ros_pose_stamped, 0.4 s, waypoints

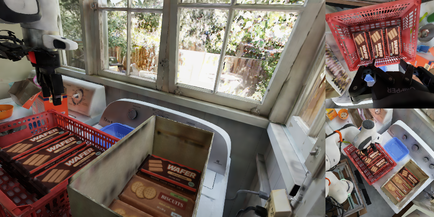R 370 208 259, -1 0 -100, -7 100 0, 88. Camera 240 -392 482, 70 60 -38, 68 -73 11
pose: {position: {x: 0.3698, y: 0.2084, z: 0.2594}, orientation: {x: 0.034, y: -0.999, z: -0.002, w: 0.007}}
gripper: {position: 0.0881}

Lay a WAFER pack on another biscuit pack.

pose: {position: {x: 0.3316, y: 0.2690, z: 0.1801}, orientation: {x: 0.146, y: -0.989, z: -0.002, w: 0.003}}
gripper: {position: 0.0884}
